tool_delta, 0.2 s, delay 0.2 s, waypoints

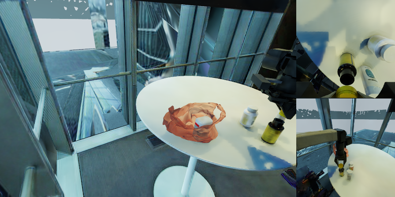R 519 297 432, -2 100 0, 28 0 96, 36. Camera 440, 1 49 87, 100 -2 0

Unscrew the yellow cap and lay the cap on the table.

R498492505502496497489
